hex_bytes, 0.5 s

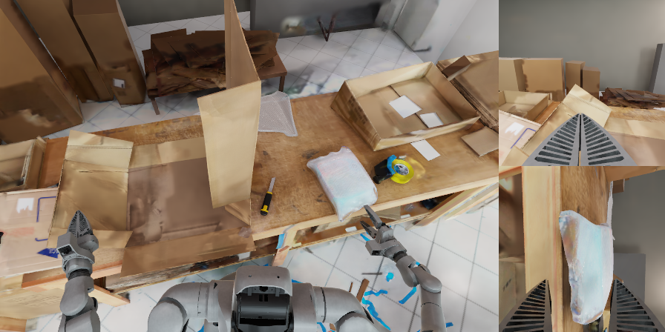R 569 1240 538, -25 37 90, -9 -93 36, 95. L -588 947 406, -39 21 90, 92 -1 40, 0. Camera 1309, 1 84 55, 100 -2 0

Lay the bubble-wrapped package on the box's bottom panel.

8068288968008087DF33F800800800800800800FFF
